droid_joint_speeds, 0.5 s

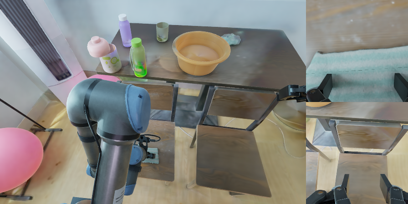R joints -73 -53 -113 -78 81 15, 367 -372 567, 46 -3 -89, -2 -100 2, 48. L joints -101 -139 -150 36 92 -7, 334 108 7, 30 -2 -95, -9 -100 0, 88. Camera 74 -9 923, 58 8 -81, 9 -100 -4

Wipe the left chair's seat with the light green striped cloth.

[0.00, 0.00, 0.00, 0.00, 0.00, 0.00, 0.45, -0.02, -0.04, -0.09, 0.10, 0.00, -0.02, 0.00]
